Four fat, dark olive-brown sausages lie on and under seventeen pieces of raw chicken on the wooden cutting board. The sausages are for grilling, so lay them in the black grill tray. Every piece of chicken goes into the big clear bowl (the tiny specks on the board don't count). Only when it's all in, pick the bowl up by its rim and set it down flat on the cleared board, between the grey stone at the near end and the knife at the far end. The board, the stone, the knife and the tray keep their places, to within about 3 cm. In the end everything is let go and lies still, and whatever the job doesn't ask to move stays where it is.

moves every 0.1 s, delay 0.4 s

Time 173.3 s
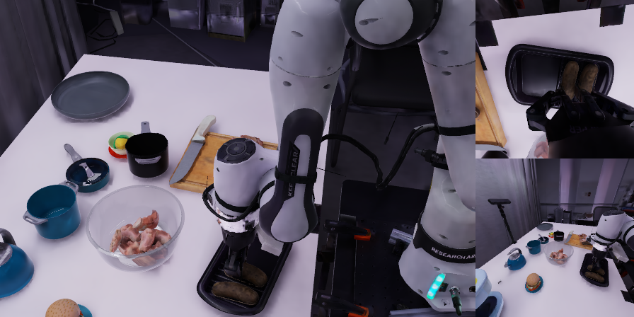C542 R502739423502600500473501404030e549574419

R500500499
R502501499
R503501500
R503501500
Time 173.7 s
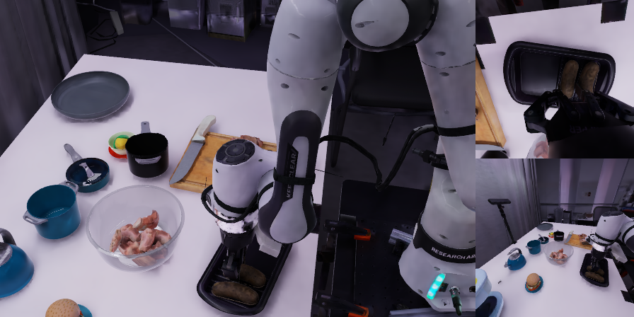C542 R500739422500600500473500404040e549574419

R503500500
R502500499
hold
R501484500
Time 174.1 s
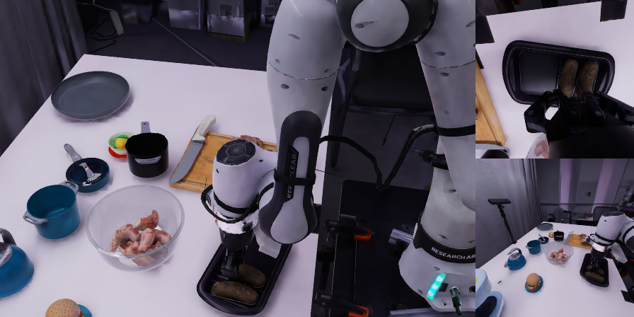C542 R500739422500600500473500404040e549574419

R500470501
R501449512500499500525
R503433523500498499525
R505435536500496499522
R507444543499495499512
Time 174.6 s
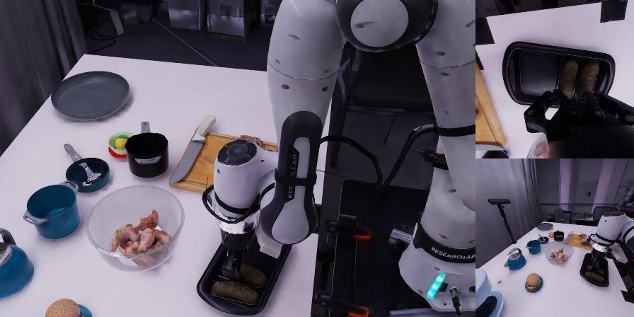C542 R500738422499600500473500404040e551573419

R509457544499494499500
R510473530499495498500
R508482529498495498500
R506486531498495498500
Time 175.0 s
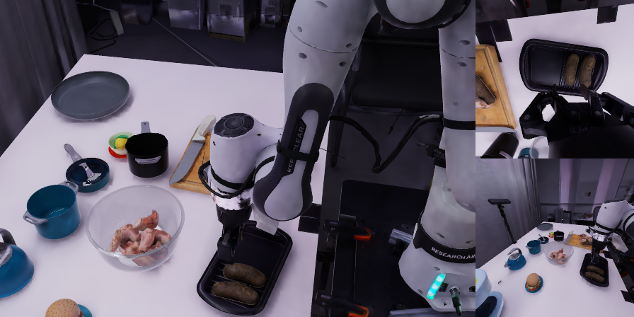C542 R498723431498600501473501404065e562566420

R504486539498494498500
R502487534498495498500
R500487537498495498500
R500487538498495499500
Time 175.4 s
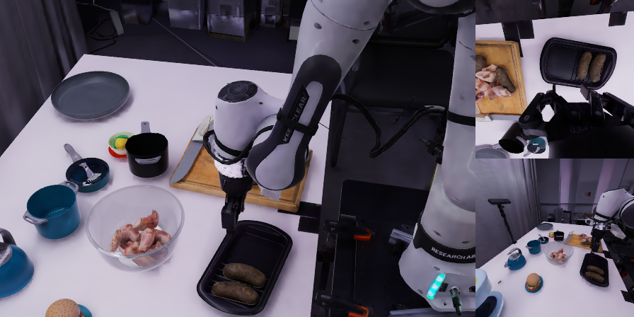C542 R500718442498600502477501403065e569563421

R499487543498494499500
R499489535498495499500
R499489536497495498500
R498490538497495498500
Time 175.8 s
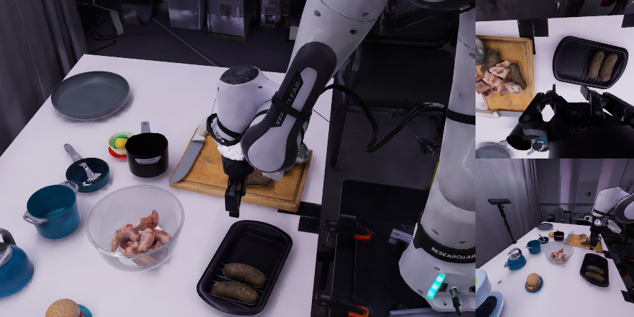C542 R501715453499600502480502402065e570562424

R497490543497494498500
R497493535497495499500
R497495536497495499500
R496495538497495499500
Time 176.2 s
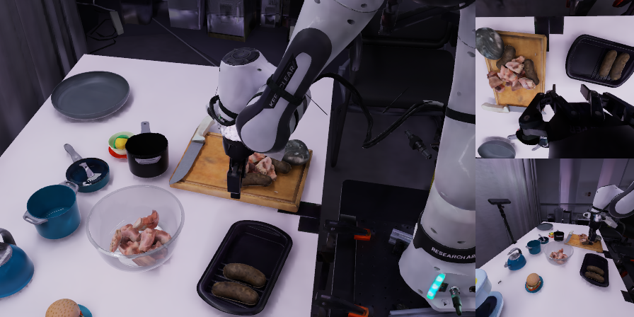C542 R501712465499600503483502401065e571563426

R496494543497494499500
R496495535496495499500
R496494537496495499500
R495494539496494499500
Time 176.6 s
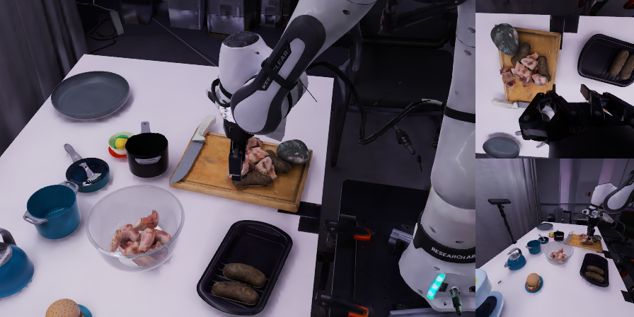C542 R501710476499600503486503401065e571563429

R494493544496494499500
R494494535496495499500
R494495537496495499500
R494495538496494499500
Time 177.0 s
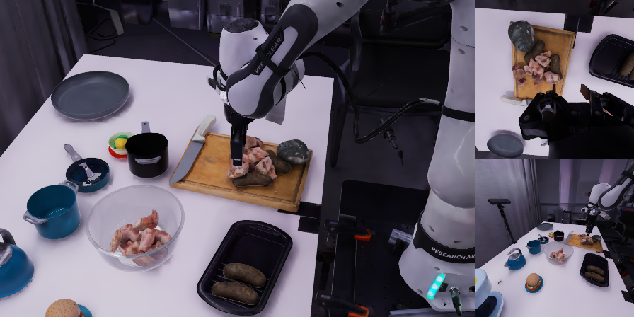C542 R502708488499600503490503401065e570565433

R494494541496494500500
R494494535496495500500
R494495532496495500500
R494496527496496500500
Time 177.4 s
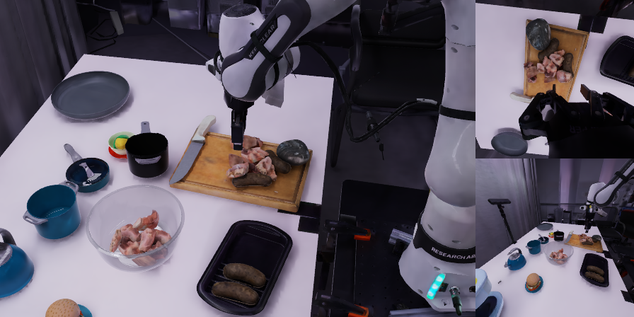C542 R502707500500600503493503400065e569567437

R493496523496496500500
R494496520496496500500
R494496517496496501500
R494497514496496501500
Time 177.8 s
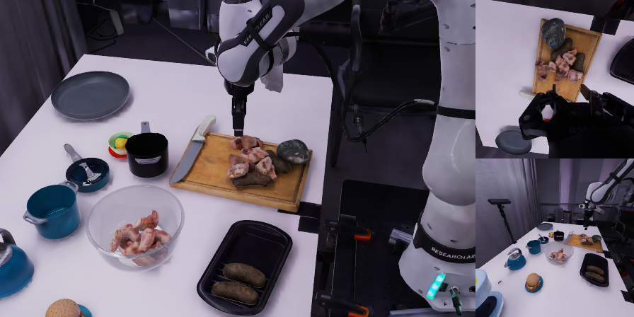C542 R502705510500600504496504400065e568569441

R495497511496497501500
R495497510496497501500
R495496509496497501500
R495496510496497500500
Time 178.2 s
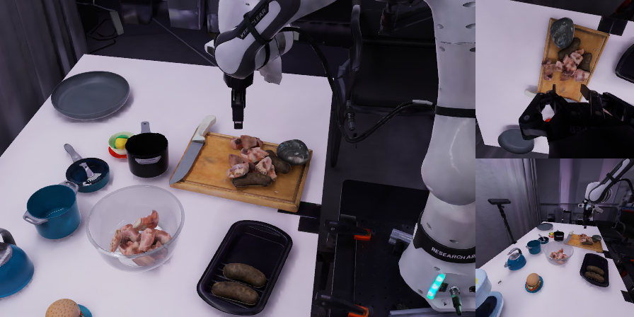C542 R501704516500600504498504400065e567571443

R495497507496497500500
R495497505496497501500
R496498502496497501500
R496498501496498501500
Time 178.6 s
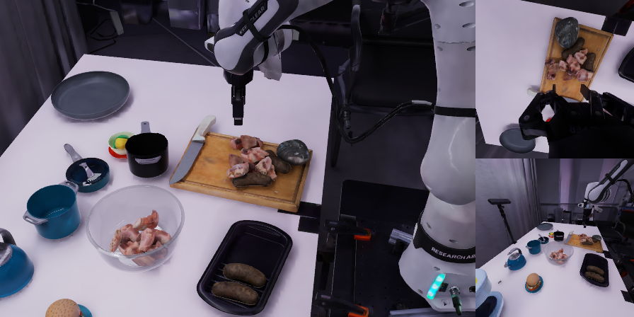C542 R501704519500600504498504400065e566571444

R496498500496498501500
R496498500496498501500
R496498500496498501500
R497499500497499500500
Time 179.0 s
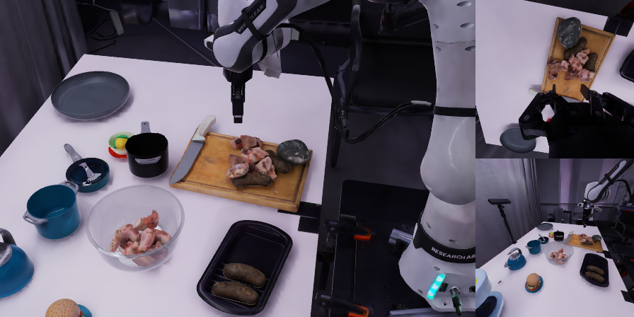C542 R501704520501600504499504400065e566572445

R497500499
R498500499
R498501498
hold
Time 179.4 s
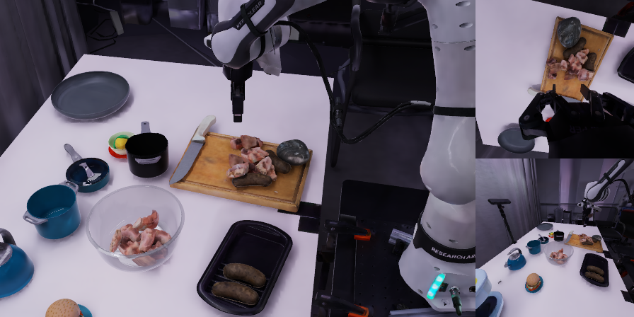C542 R501703520500600501500501400065e566572446

hold
hold
hold
hold
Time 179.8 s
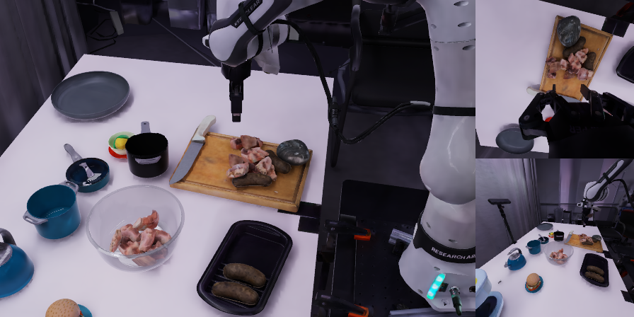C542 R500704520500600500501500400065e565573447

R508509508500504500500
R514520515500507500500
R519531521501511500500
R519539525502513501500
R514546523502514501500
R508549518503514501500
R502550513503512500500
R498551510503509500500
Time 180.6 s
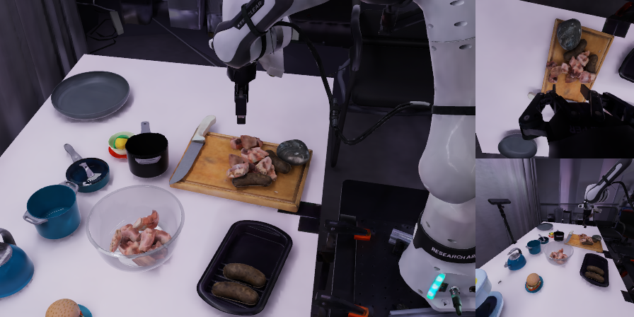C542 R505709524500600498494498400065e565576450

R496544508503506500500
R496537508503504500500
R495526507503503500500
R495516507503502501500
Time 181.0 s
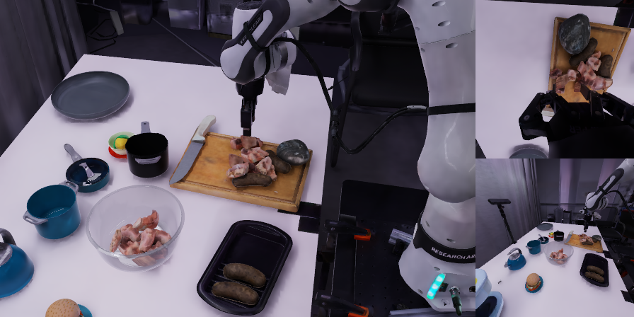C542 R508724526500600498483498401065e561582456

R495508506503502501500
R495503505503502501500
R496501504503502501500
R496501504503502501500
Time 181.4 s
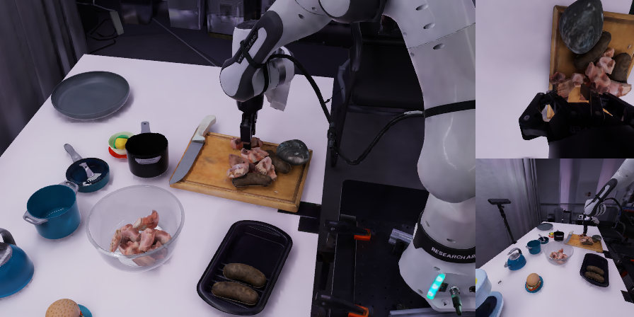C542 R508733527501600497482498402065e558587459

R497501504503502501460
R497501503503502501460
R498501502502501500460
R499501500502501500460
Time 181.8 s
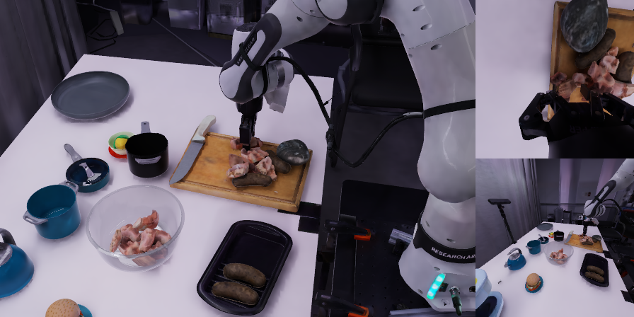C542 R508734527500600498481498402065e558589460

R500501500501501500460
R504504499501500499465
R506506498500500499469
R506506497500500499471
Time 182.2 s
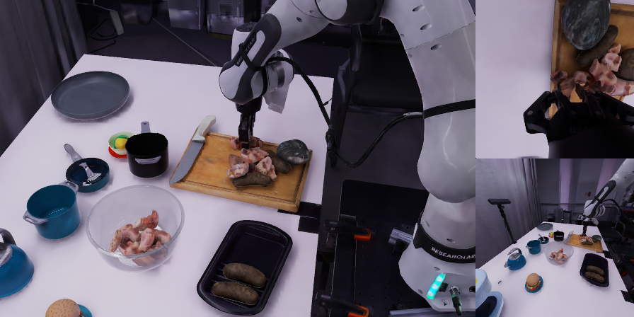C542 R506733529499600500480500402036e558589460

R506507497500500499472
R506507497500500498473
R506507497500500498473
R506507497
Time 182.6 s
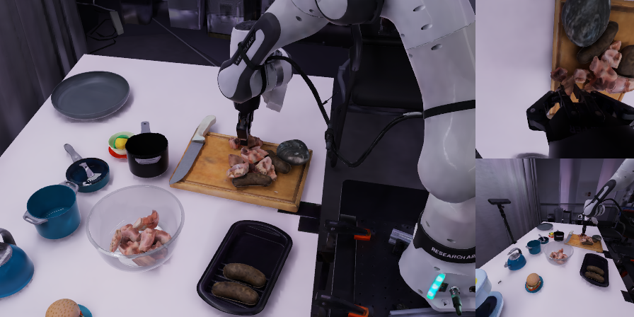C542 R506733529499600500480500402028e558588459

R506507497
R506507497
R506507497
R506499497
R506492497
R506476497
R507461497
R503443488499500498475
R499431478499500498477
R492437466499500498480
R489448457499500497481
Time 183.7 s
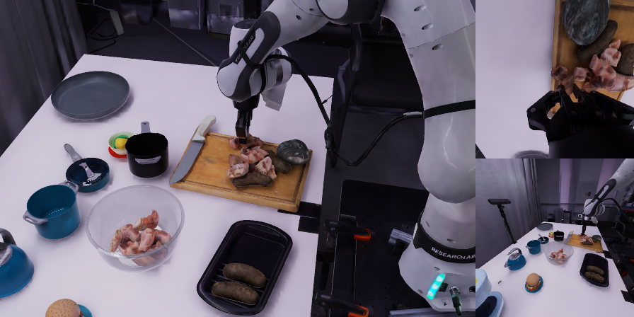C542 R504730530498600501480501402023e558586458

R490462454499500497481
R497476462500500496481
R500484468500499496490
R502487473500499496490
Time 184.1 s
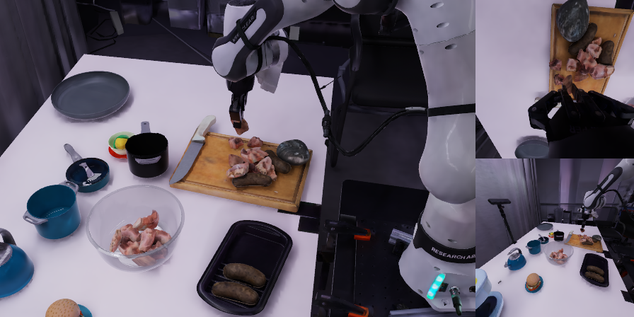C542 R499713525496600501480500402019e561579452

R503488477500500496490
R503488479500500497490
R504488481500500497490
R505489483500499497490
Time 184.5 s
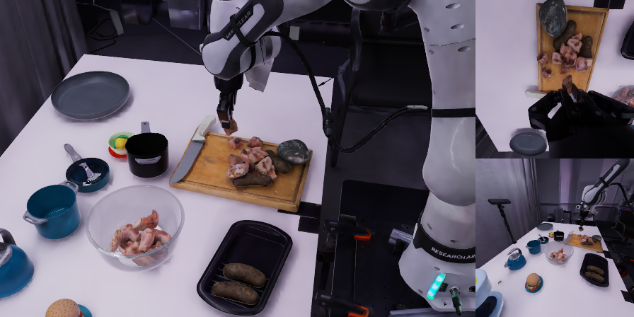C542 R493709515497600500480500402019e562575446

R506489485500499497490
R507490486500499497490
R507490486500499497490
R507490485500499497490
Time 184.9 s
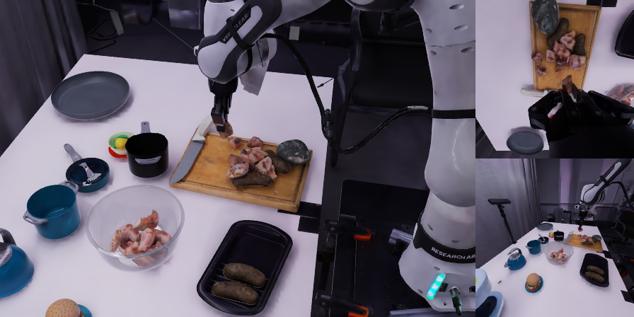C542 R490707511497600500479500402019e561574444

R508490487500499497490
R509491489500500497490
R511492492500500497490
R512492493500499496490
